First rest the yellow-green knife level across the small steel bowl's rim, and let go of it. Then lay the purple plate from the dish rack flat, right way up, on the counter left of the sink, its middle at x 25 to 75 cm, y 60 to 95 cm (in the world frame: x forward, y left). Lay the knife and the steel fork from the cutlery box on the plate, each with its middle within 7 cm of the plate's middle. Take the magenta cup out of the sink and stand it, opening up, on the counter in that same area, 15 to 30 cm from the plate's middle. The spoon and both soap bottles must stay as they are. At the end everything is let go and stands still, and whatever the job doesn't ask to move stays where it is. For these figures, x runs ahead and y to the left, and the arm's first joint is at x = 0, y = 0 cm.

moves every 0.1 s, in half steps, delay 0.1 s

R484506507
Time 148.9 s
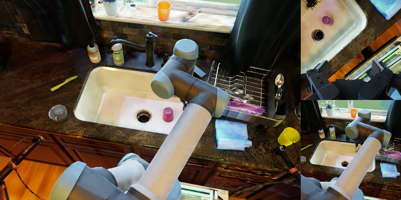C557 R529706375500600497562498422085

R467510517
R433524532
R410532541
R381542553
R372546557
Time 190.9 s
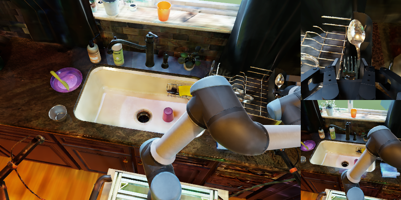C557 R662740412509578562599500485034

R500500500500500500474
R500500500500500500476
R500500500500500500476
R500500500500500500476
hold
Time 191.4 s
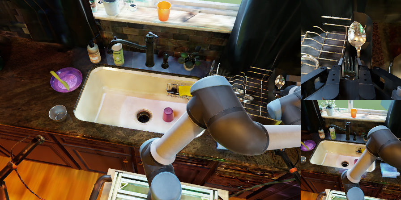C557 R662740412509578562599500485024

R500480503
R499460504
R501416508
R502384510
R500362513
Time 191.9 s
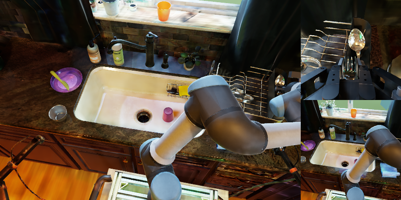C557 R662728413509578562599500485024

R495360512500502500490
R467392511500508503490
R444420510499512504490
R399466511498520509490
R375486511495524512490
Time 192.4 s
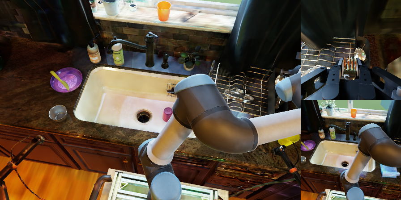C557 R655709415510579561598503480024

R346506511495530515490
R342506512494532513490
R336508513494534516490
R336508513494534516490
R335508511494532516490
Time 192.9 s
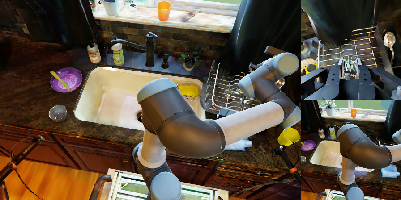C557 R621710418514583554589513457024

R335510511495532515490
R338510511495532515490
R338512511495534515490
R338510511494532516490
R338510511494532516490
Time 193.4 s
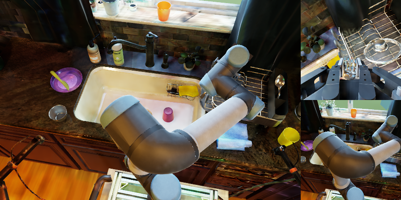C557 R581714422517588545571521433024

R338510511494532516490
R336512510494534516490
R336514510494534516490
R338514508494532516490
R339514510494532516490
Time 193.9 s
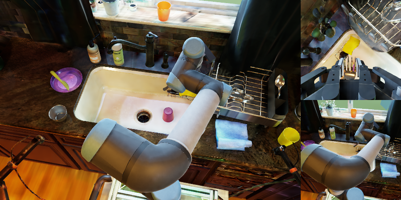C557 R548716424516591537551525418024

R339512510494532516490
R339512512494534516490
R336512513494532516490
R339516515496532517490
R339518515496532517490
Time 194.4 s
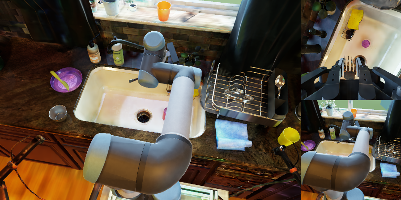C557 R511720427512595529525525407024

R341522519494534516490
R341524522494534516490
R343530526494532516490
R345534528494532516490
R345540530494532516490
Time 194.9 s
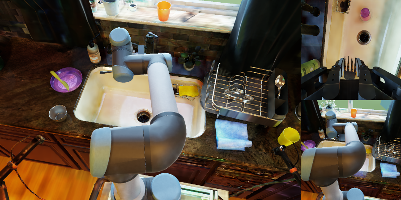C557 R471727432506597522494522403024

R346544532494534516490
R348550536494532516490
R351552538494532516490
R354556544496532517490
R356560545496532517490
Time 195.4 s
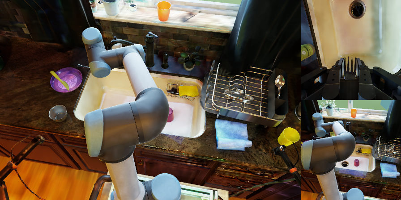C557 R440737440499599517470516406024

R358566549494530516490
R361568549494530516490
R364572552495530515490
R367574554495530515490
R379570552495526515490
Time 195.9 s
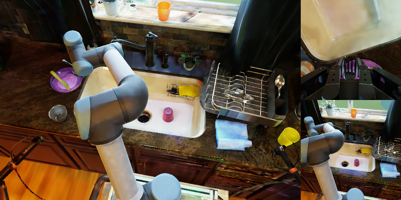C557 R409752451491599514446507416024

R393564548495524515490
R425548533497518510490
R445534524498512506490
R475514510500506503490
R488504505
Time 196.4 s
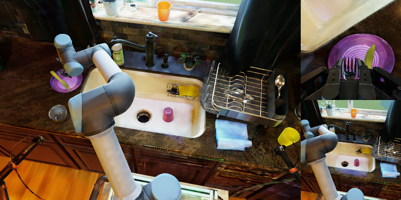C557 R390764459486598513434500425024

hold
hold
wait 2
R500518500
R500538500
R501558498
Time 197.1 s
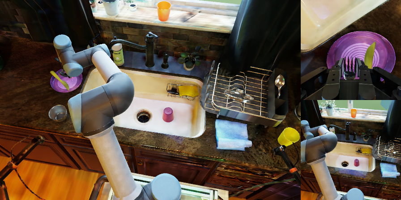C557 R389767460485598514433500425024

R501566498
R501558498
R501548498
R503526497
R503516497
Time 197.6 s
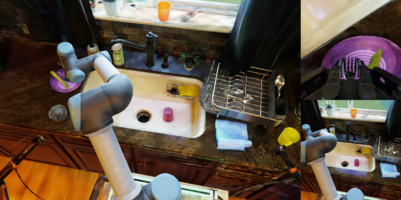C557 R389777460485598514433500425024

R501506498
R501506498
R501504498
hold
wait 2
R502502501500500500514
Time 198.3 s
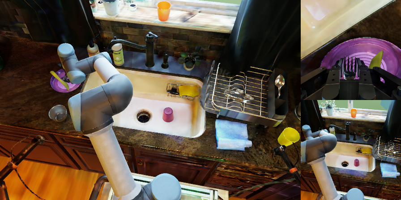C557 R389778459485598514433500425024

R502500501500500500512
R502500501500500500512
R500500500500500500507
hold
hold
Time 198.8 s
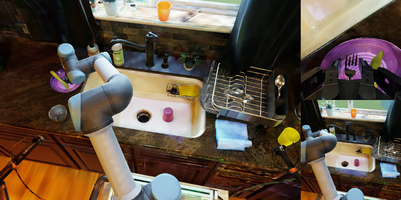C557 R389778459485598513433500425035

hold
R504480495500500500540
R508460491500500500540
R521422479498498499540
R532398472498498496536
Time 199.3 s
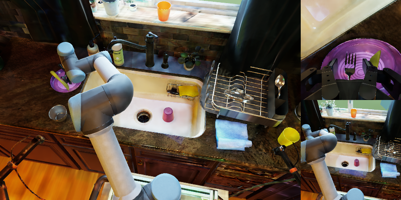C557 R390773458486598513434500425062

R560396454493494486523
R582410444490492478511
R615448430483486467500
R632472426482484463500
R645502426480482459500
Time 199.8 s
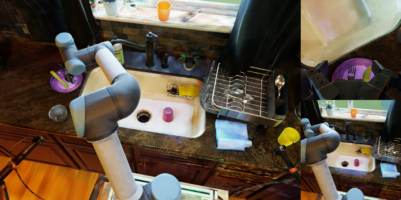C557 R410758444504600502440504420085

R645512432480482459500
R647528442479482461500
R646536449480484462500
R646548459482486466500
R645556466483486467500
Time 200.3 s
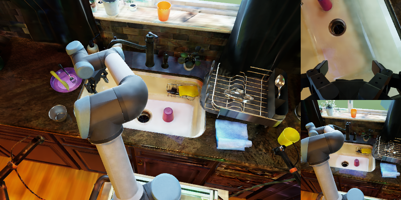C557 R440765432532594489452506413085

R640568478483486470500
R635576484485488471500
R631588491487488473500
R630592496488490474500
R628594499488490477500
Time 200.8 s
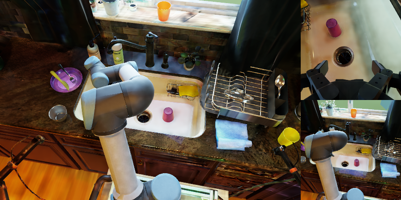C557 R471782428554583483462505408085

R629596497488490477500
R629596497487490475500
R629598497487488475500
R616588499487490478500
R605580498488490480500
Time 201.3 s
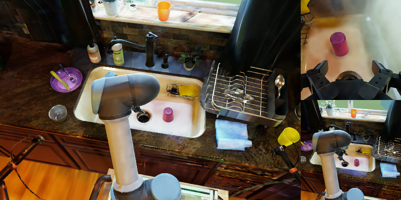C557 R499804427569569480471502404085

R575556498492494485500
R555542497493496489500
R525518498
R513508498
hold
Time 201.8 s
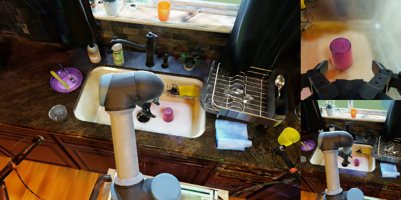C557 R513814427576562480474499403085

hold
R512504505501494498500
R522508508501488498500
R545518512500478500500
R556526514500472500500
R569538509500478500500
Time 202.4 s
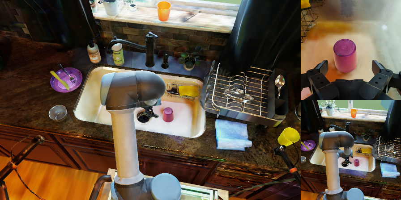C557 R518816429578562487483500401085

R567544502500486500500
R558540497
R545534497
R532524496
R527522497
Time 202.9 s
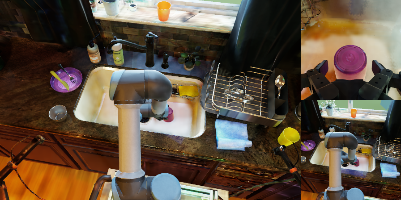C557 R532825429578562494492500400085

R515512497
R507506498
hold
hold
R500498500500500500460
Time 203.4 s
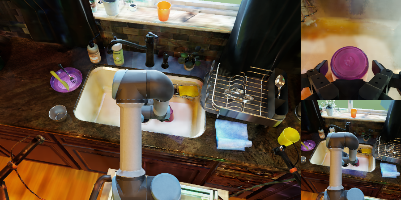C557 R534827429578562494492500400085

R500498500500500500460
R500500500500500500460
R500500500500500500460
R500500500500500500460
R500500500500500500460
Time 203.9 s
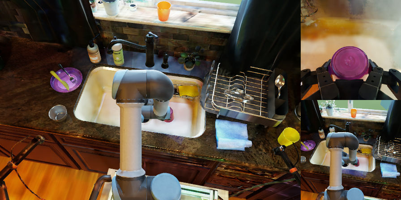C557 R534827429578562494492500400063

R500500500500500500460
hold
R493482499
R486464498497498503490
R470424498498498506490
R460396497497496510490
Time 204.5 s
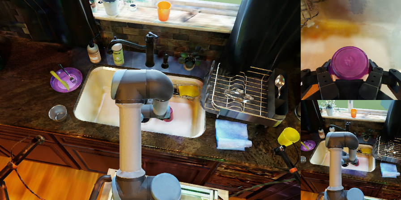C557 R532822428578563493493498400063

R446368496495494512490
R440358493494492513490
R424358493493492518490
R413364494493490520490
R392382494489488528490
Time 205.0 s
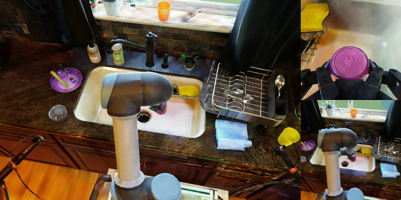C557 R517792427570571493498492400063

R380394495488484529490
R364414496486484535490
R355428497484482537490
R344446498483480541490
R342454497483480541490
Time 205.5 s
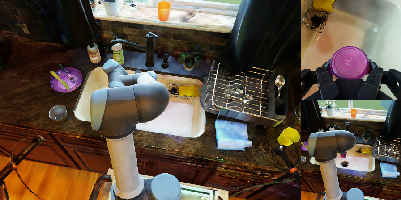C557 R487774425549587491514481403063

R341460498483480541490
R341460498482480543490
R339460497482480543490
R341462495482480543490
R339464494482480543490
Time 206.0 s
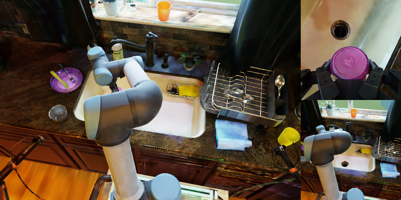C557 R455766424523596484534476409063

R341466495482478543490
R339466494482480543490
R339466494481480541490
R339466494481480541490
R339468494481478541490
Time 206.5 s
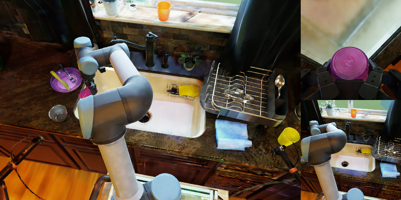C557 R419758422494595471555478419063

R341476493483480541490
R339484491482480540490
R339500491483482538490
R338512493483482535490
R342530491485484532490
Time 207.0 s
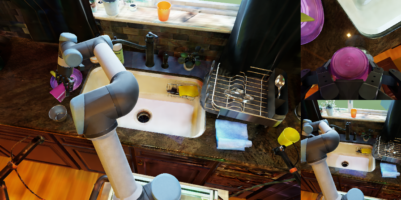C557 R380755421470583453573489433063

R342538491487484531490
R362546489488488526490
R376544491490490523490
R411536493493492515490
R434524494495494512490
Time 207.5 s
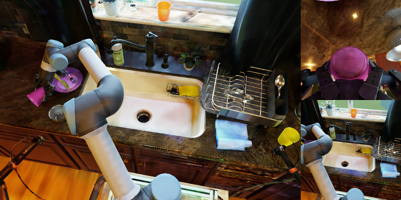C557 R352763419460572444580498440063

R469512497498496506490
R484506497
R497502497
R497502497
R497502497
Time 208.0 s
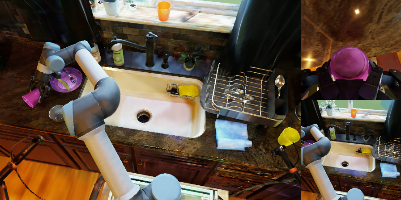C557 R347765419458570442581500441063

hold
hold
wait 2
R500518500
R500534500
R500550500
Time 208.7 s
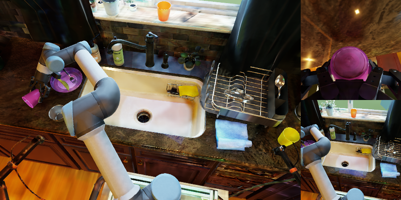C557 R346767419458570442581500442063

R500552500
R501546498
R501536498
R501520498
R501510498
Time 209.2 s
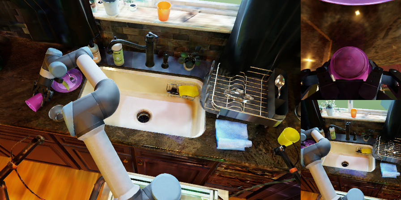C557 R346776419458570442581500442063

R501504498
R501504498
hold
R501502498500500500522
R500500500500500500522
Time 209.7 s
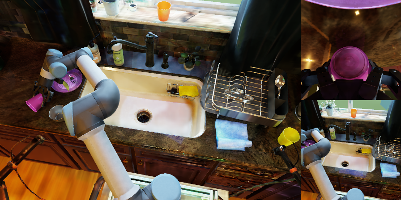C557 R346777419458570442581500442063

R500500500500500500522
R500498500500500500516
hold
hold
hold
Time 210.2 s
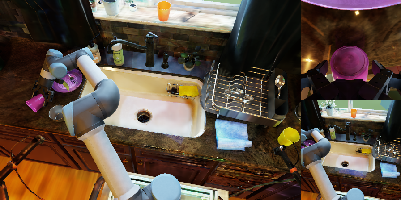C557 R346777419458570442581500442085

R500490500509500492500
R500484500519500487500
R498470499535500475500
R498462499546500468500
R497454497555502460500
R497454497558502460500
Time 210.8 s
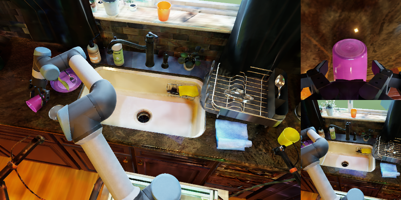C557 R346773419471587460581500442085

R494460492558500460500
R492468488558500457500
R489476482558500457500
R484480481559502459500
R483484480557500462500
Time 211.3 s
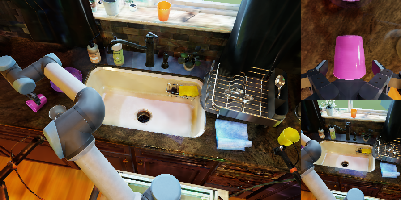C557 R344766415507599508581499441085

R482486482555502463500
R486490485542500470500
R489494488532502478500
R494498495515500489500
R498502499507502495500
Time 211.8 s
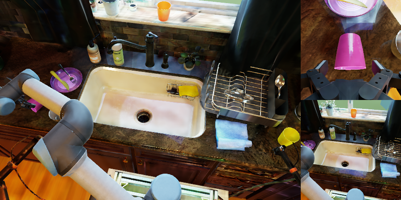C557 R342764412527589537581500441085

hold
hold
hold
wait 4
R506514508500498500500
R511528515
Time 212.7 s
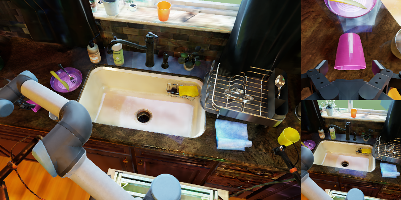C557 R341765412528588538581500441085

R514542520
R516544521500498500500
R516542519
R514536515
R506520508
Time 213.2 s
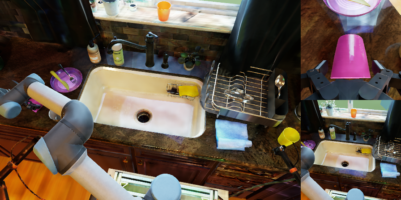C557 R344773416527588538581500442085

R503510503
R503504500
R503504500
hold
hold
